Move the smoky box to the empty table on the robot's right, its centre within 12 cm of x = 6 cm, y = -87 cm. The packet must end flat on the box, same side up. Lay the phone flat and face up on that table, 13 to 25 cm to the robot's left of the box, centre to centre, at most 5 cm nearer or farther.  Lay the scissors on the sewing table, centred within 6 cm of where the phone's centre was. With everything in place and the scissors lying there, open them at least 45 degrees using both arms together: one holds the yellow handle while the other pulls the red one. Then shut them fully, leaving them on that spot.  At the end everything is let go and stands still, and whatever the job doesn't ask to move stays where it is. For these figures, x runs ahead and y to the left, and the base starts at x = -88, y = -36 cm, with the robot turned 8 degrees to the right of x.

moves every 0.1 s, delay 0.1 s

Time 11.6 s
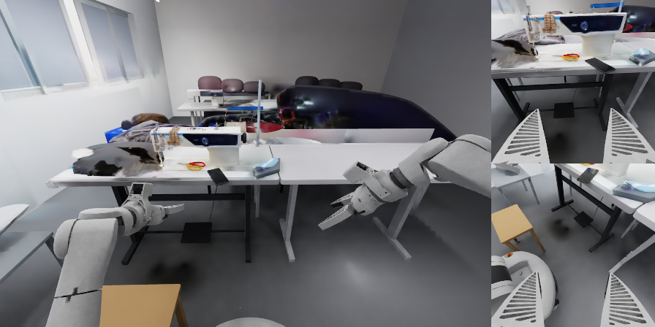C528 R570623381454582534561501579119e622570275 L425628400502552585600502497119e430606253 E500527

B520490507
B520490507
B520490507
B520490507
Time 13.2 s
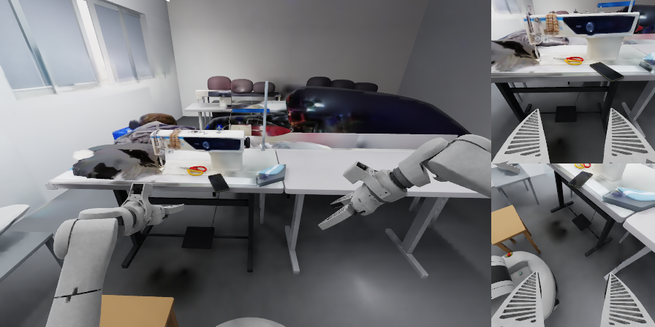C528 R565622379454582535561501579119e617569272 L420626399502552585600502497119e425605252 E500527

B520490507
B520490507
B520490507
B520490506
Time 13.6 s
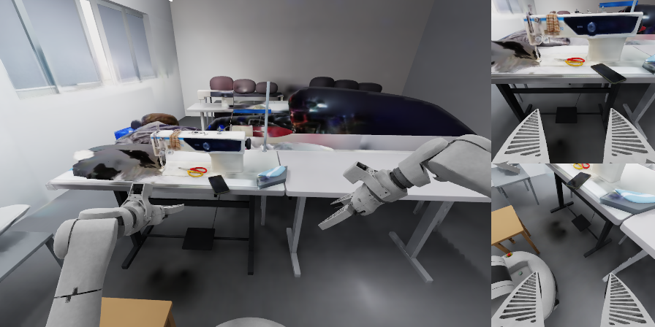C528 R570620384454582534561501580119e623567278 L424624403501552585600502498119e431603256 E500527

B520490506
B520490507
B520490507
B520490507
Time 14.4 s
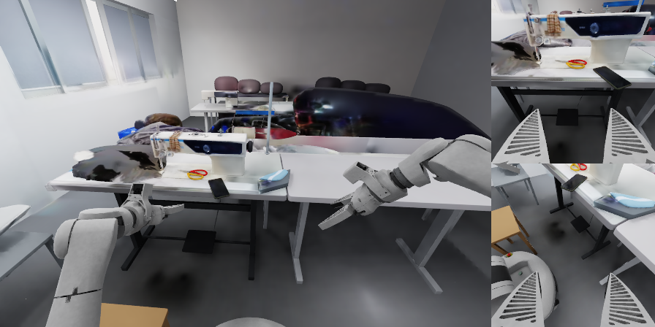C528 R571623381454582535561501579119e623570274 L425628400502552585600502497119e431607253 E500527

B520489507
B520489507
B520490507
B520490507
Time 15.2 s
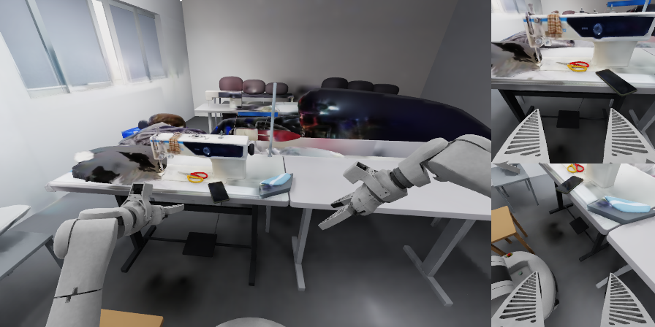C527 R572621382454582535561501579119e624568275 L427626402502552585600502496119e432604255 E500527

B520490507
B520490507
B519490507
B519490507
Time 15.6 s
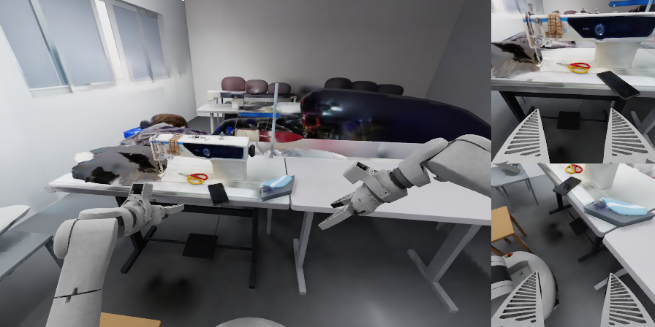C527 R570620382454582534560501580119e623567276 L424624400501552585600502498119e431603253 E500527

B519489507
B520489507
B520489507
B520490506
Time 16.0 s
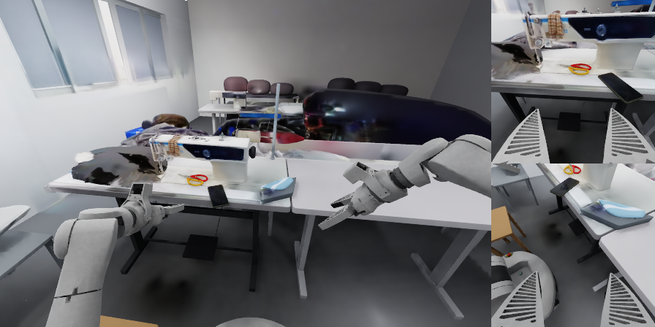C528 R575620379454582534561501579119e627567272 L430624398502552585600502497119e435603251 E500527

B520490506
B520490507
B520490507
B520490507
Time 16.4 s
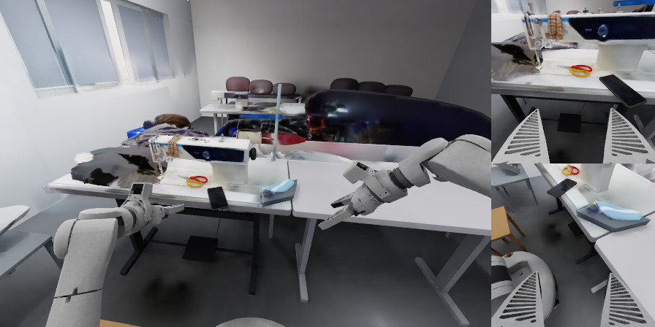C528 R567623376455582535562501578119e618569268 L422627397503552585600502496119e426606250 E500527

B520490507
B520490507
B520490507
B520489507
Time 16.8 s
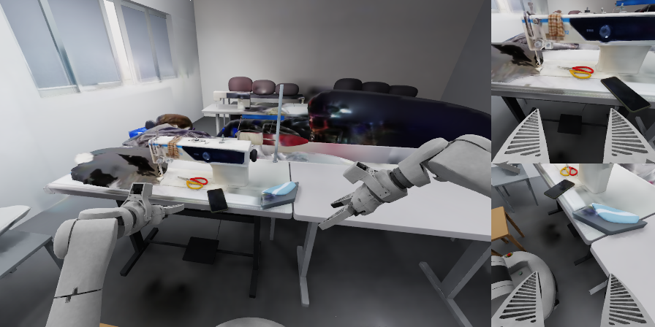C528 R570622381454582534561501579119e623569274 L425626400502552585600502497119e431605252 E500527

B519489507
B519489507
B519490507
B520490507
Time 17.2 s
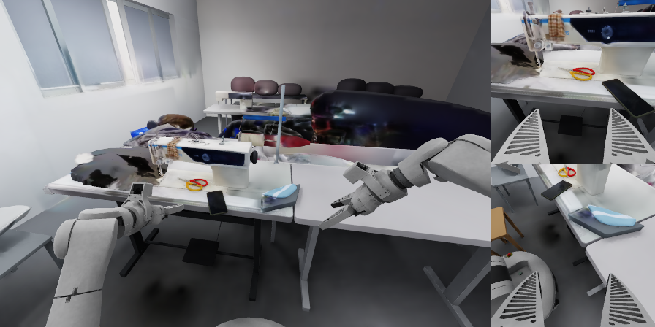C527 R571619383454582534561501579119e623565276 L425623402502552585600502497119e431602255 E500527

B520490506
B520490506
B520490507
B520490507
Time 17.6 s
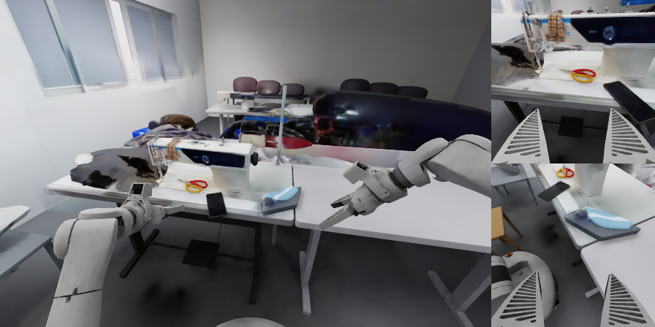C527 R567625383454582534560501580119e621572277 L422629400500552585600502499119e429608253 E500527

B520489507
B520489507
B519489507
B519490507
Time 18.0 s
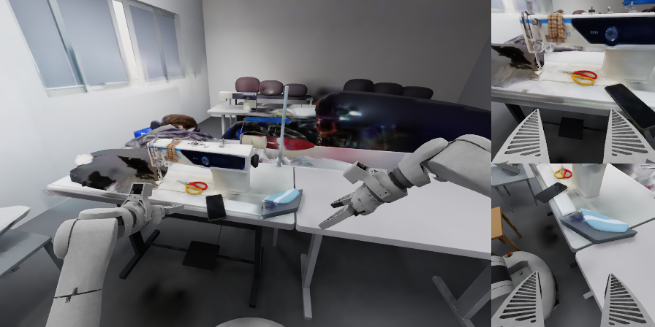C528 R571623382454582534560501580119e625570276 L426628399501552585600502498119e433607252 E500527

B519490507
B519490507
B520490506
B520489506
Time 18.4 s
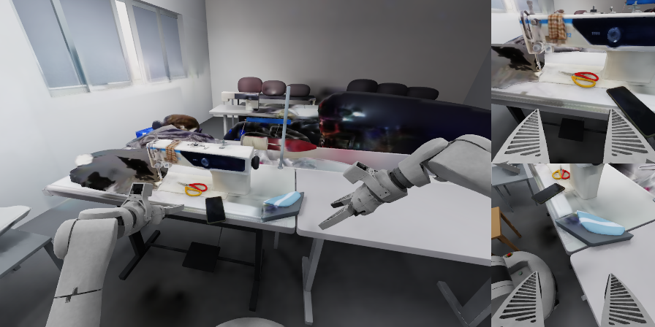C527 R573623385454582534561501579119e626570279 L428627404501552585600502497119e434606257 E500527

B520489507
B520489507
B520490507
B520490507
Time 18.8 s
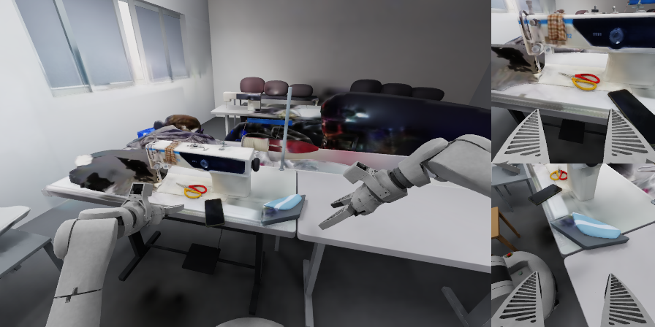C527 R572624380454582534561501579119e625571273 L427628398501552585600502497119e433607251 E500527

B519490507
B519490507
B519490507
B519490507
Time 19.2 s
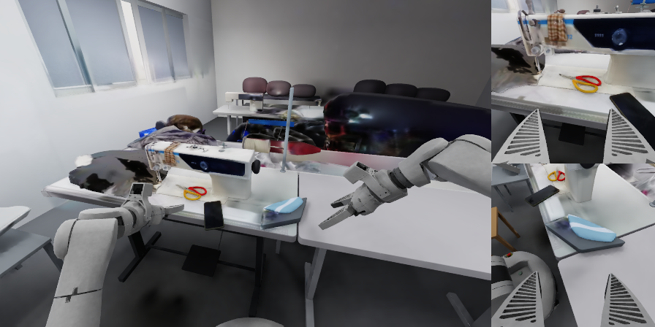C528 R566621384454582535561501579119e618567278 L421625404502552585600502497119e426604257 E500527

B520489506
B520489506
B520489507
B520489507
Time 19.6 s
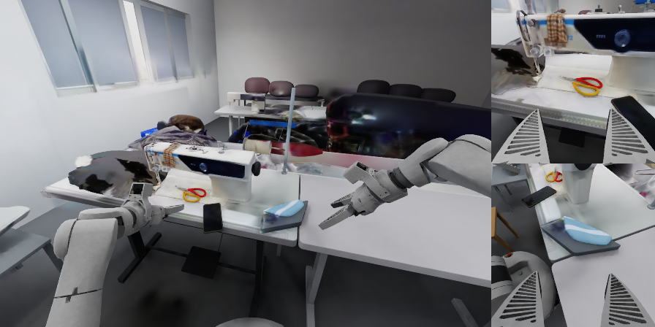C528 R568624385454582535561501579119e619570279 L422628405502552585600502497119e427607258 E500527

B520490507
B519490507
B519490507
B519490507
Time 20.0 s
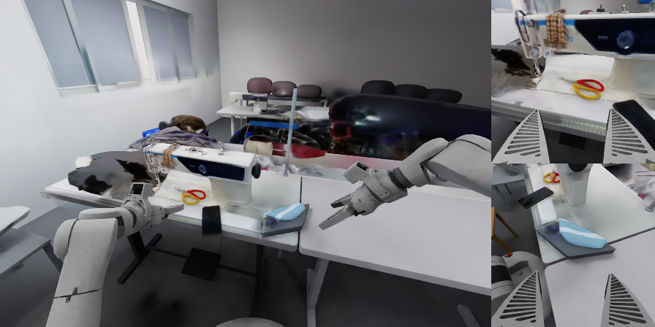C528 R568620381454582535561501579119e620567274 L423625400502552585600502497119e428604253 E500527

B519490507
B520489507
B515491505
B511493503
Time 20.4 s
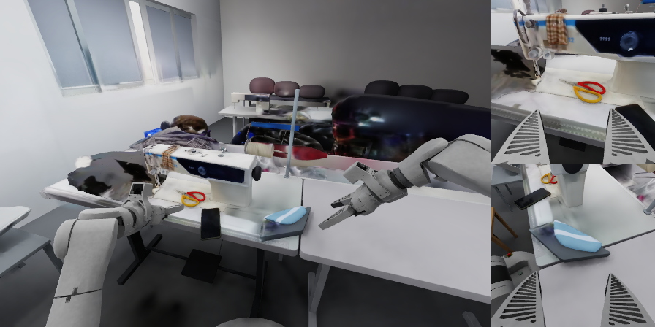C528 R570624382454582534560501580119e624571276 L425628400501552585600502498119e432607253 E500527

B506495501
hold
hold
hold
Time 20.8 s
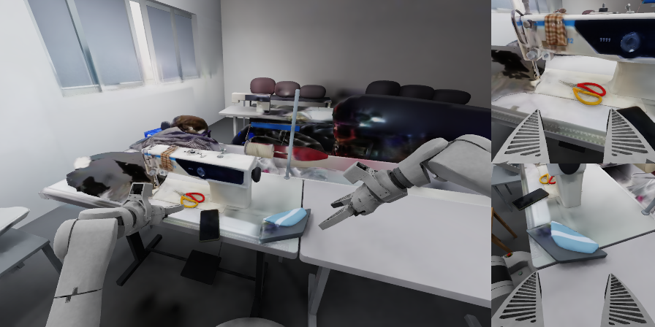C527 R570621383454582534561501579119e622568276 L424625402502552585600502497119e430604255 E500527

hold
R498501500e500501500
R492501500500499500500e498501503
R482502501500497502500e496502506
R472501502500495503500e494503511
R463500504500493504500e491503515
R455498504500491504500e489502520
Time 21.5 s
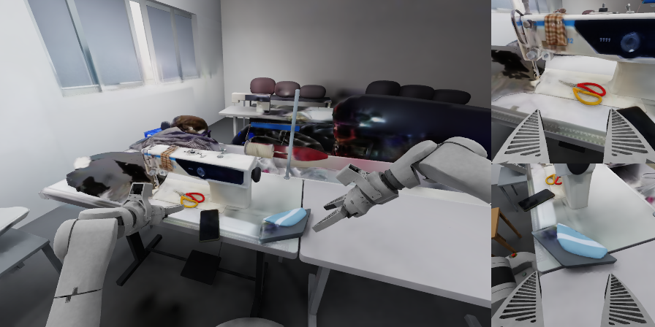C527 R562623382451581531557503582119e620568279 L424625402502552585600502497119e430604255 E500527

R448496504500490504500e487501523
R442493503500489504500e486499525
R438491502501487504500e484497528
R437489500502486503500e483494529
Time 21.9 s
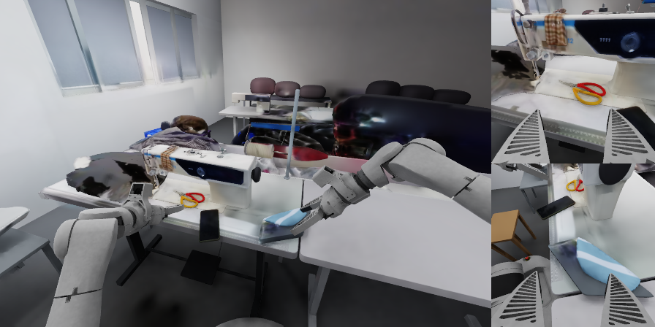C527 R541625380443580521544508589119e615569287 L424625402502552585600502497119e430604255 E500527

R436489496502484502500e482490531
R438489493502483501500e481486533
R442488492502483499500e481481534
R448490489502483497500e480477534
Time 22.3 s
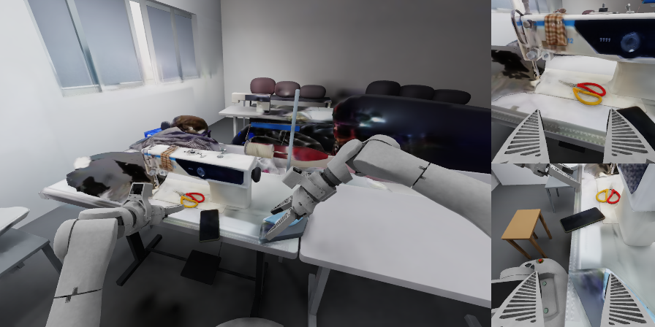C527 R517625375439579507523509597119e608565299 L424625402502552585600502497119e430604255 E500527

R455491488503483495500e481473532
R465494488504483493500e482470530
R476497491504484491500e483466528
R487499494505486489500e484463525
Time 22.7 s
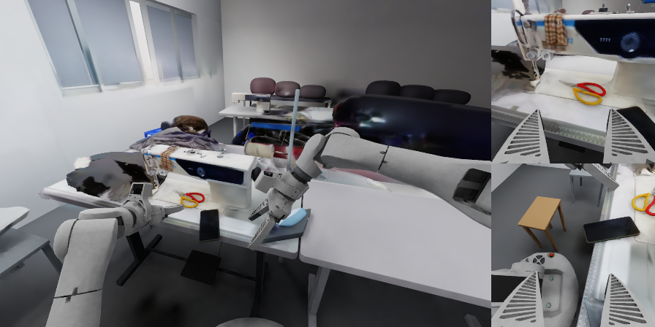C527 R502627367447585494500507600119e601555310 L424625402502552585600502497119e430604255 E500527

R498499498505487488500e485460522
R509500503505488487500e487459519
R518499509506490487500e488458515
R525498512506492486500e490458512
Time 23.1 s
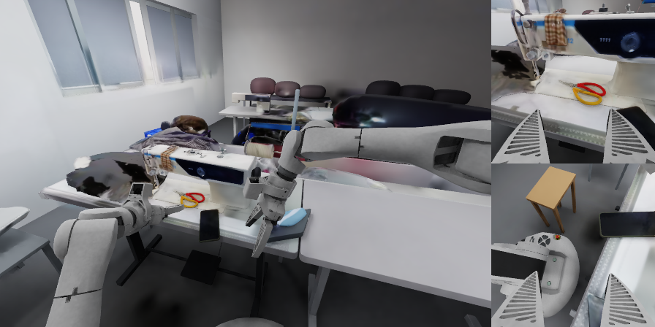C527 R505631364465593490484505599119e596541318 L424625402502552585600502497119e430604255 E500527

R532495517506493486500e491459509
R535492520506494487500e492461506
R536490520506496488500e494464503
R535488520506497489500e494468502
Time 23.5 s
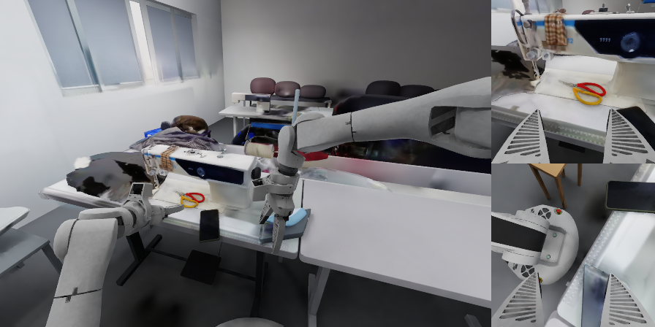C527 R518632369483598493477503597119e593528321 L424625402502552585600502497119e430604255 E500527

R532487519505498490500e495472500
R526488517504499492500e495477500
R519490512503499495500e497483499
R510493507502499497500e499490499
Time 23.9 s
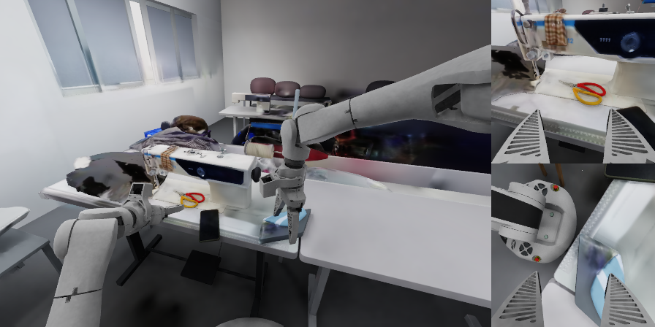C527 R534629376499600499476501597119e591517322 L424625402502552585600502497119e430604255 E500527

R502496503e499496500
R500499501
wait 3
R505505513
R509510525
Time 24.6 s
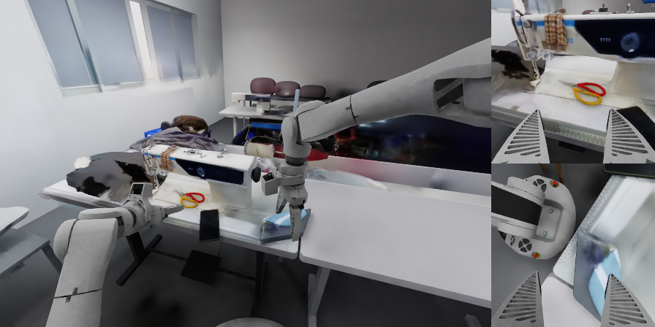C527 R535627378500600500475500597119e590515322 L424625402502552585600502497119e430604255 E500527

R511516529
R511518529
R510521523
R507524517
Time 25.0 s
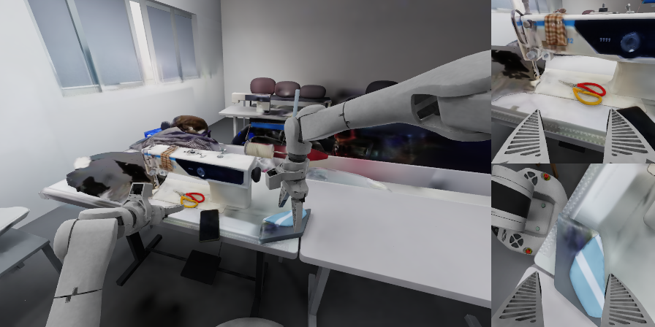C527 R539631389500600501475499597119e587520324 L424625402502552585600502497119e430604255 E500527

R503524507
R500523500e493509502
R499517497e496503501
R497509499
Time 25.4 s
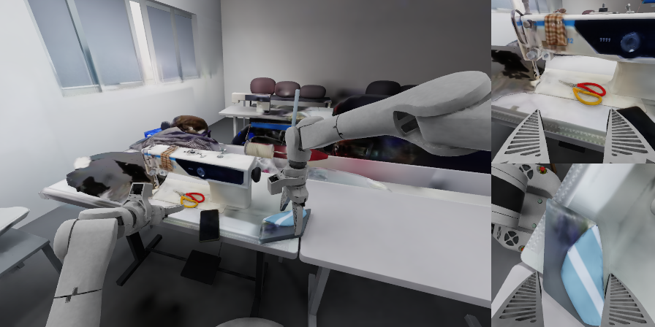C527 R542640394501600501475500597119e583527325 L424625402502552585600502497119e430604255 E500527

R497505499
R498506498
R498505498500500501494
R498504498500500501494
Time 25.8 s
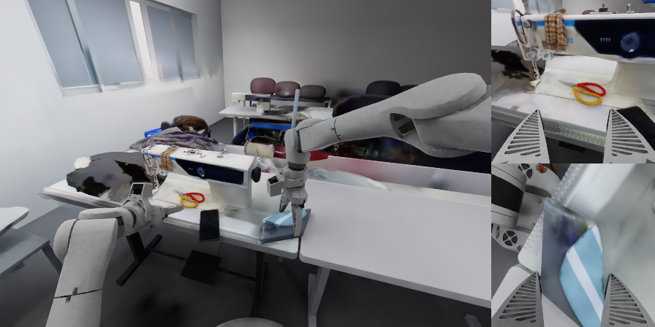C527 R542641394501600501475499597117e582527325 L424625402502552585600502497119e430604255 E500527

R499503497499500500488
R499502498499500500488
R499502497499500500488
R499502497500500501488
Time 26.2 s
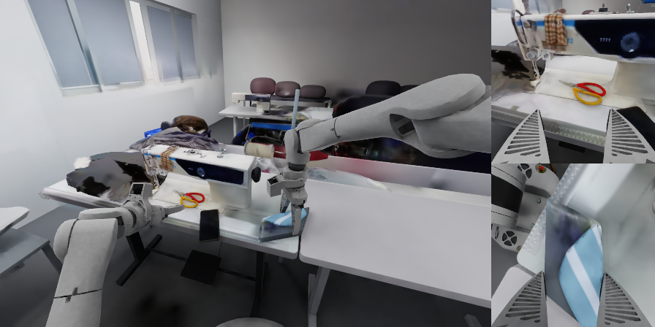C527 R542641394501600501475499597101e582527325 L424625402502552585600502497119e430604255 E500527

R499502498500500500488
R499501498499500500494
R499501498499500500494
R500493499499500500494
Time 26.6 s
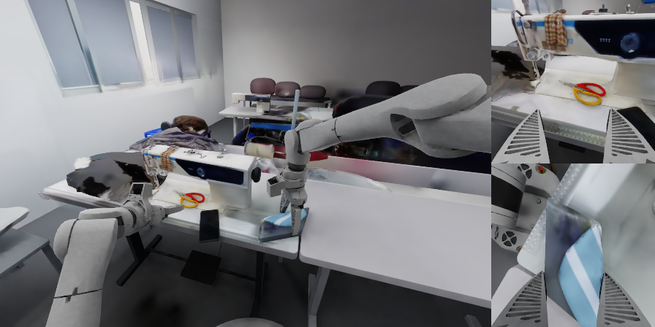C527 R541641394500600501475499597100e583527325 L424625402502552585600502497119e430604255 E500527

R500485499500500500504
R499480500
R501478504
R501485504
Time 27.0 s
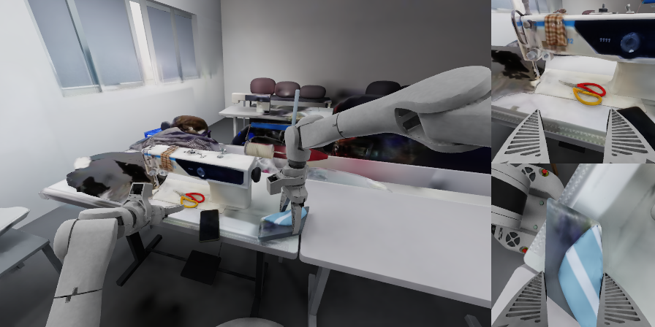C527 R541638392500600500474500597100e584525325 L424625402502552585600502497119e430604255 E500527

R501492504e497491501
R501496503e497494501
R499494505
R498495505
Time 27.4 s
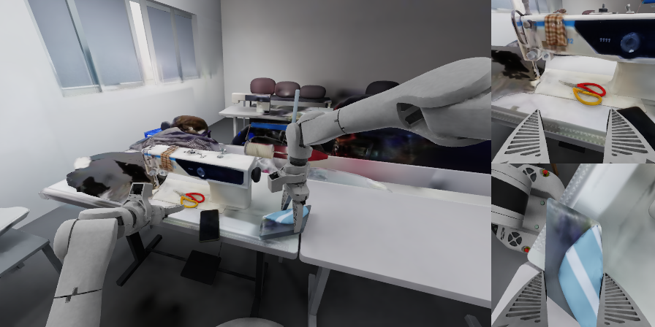C527 R542636392501600500475500597100e584522325 L424625402502552585600502497119e430604255 E500527

R498495505
R500497503
R500498502
hold
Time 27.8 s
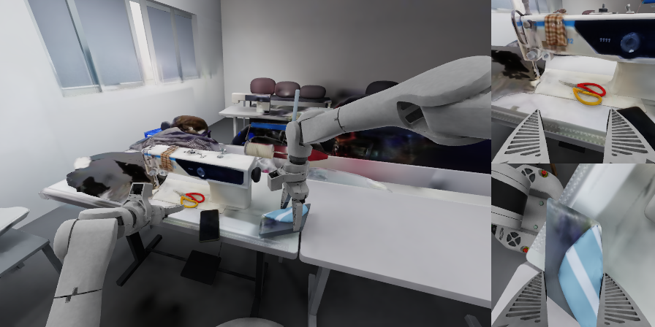C527 R541635393500600500475500597100e584522324 L424625402502552585600502497119e430604255 E500527

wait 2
R514500498500497500500
R528500494500495500500
R537501492499494500500
R537500492500493500500
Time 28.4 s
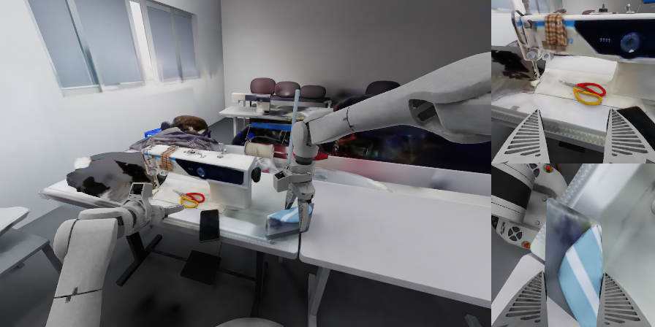C527 R546635392500600501471499596100e587521323 L424625402502552585600502497119e430604255 E500527

R536501492500494500500
R535500491500494500500
R536500492500494500500
R535500492499494501500
